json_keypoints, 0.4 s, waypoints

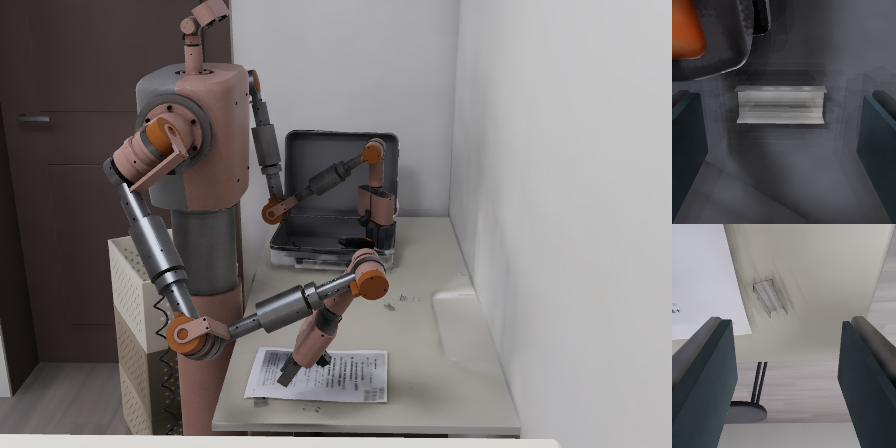R 283 -465 80, -53 0 -85, 1 -100 -1, 32. L 410 382 36, 0 -1 -100, -61 79 -1, 50. Camera 518 -1776 879, -10 93 -34, 99 10 0
{"right": {"points": [346.6, -465.2, 181.7, 283.0, -438.4, 80.0, 283.4, -490.9, 79.6]}, "left": {"points": [409.6, 382.4, 155.8, 388.8, 409.3, 35.6, 431.0, 354.0, 36.0]}}

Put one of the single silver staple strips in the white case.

{"right": {"points": [346.8, -465.2, 181.7, 283.2, -438.5, 80.0, 283.4, -490.9, 79.6]}, "left": {"points": [411.4, 383.0, 264.6, 390.7, 409.7, 144.3, 433.1, 354.3, 144.9]}}
